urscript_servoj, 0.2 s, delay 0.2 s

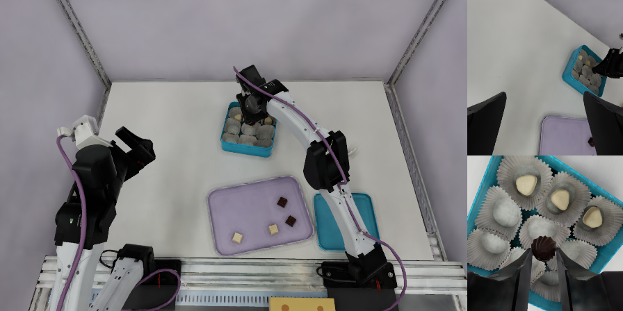R joints 32 146 140 -55 8 9, 493 -6 88, 48 17 -86, 35 -94 1, 27. L joints -7 37 58 -43 -12 -34, 231 290 311, 92 10 -37, 27 -85 46, 86. Camera -160 18 965, 50 3 -86, 2 -100 -3
servoj([0.5641, 2.5445, 2.4377, -0.9602, 0.1339, 0.1654]) # right
rq_move(176) # right
servoj([-0.1138, 0.6452, 1.0097, -0.7580, -0.2106, -0.5983]) # left
rq_move(0) # left

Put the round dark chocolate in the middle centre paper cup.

servoj([0.5632, 2.5427, 2.4568, -0.9666, 0.1051, 0.1604]) # right
rq_move(214) # right
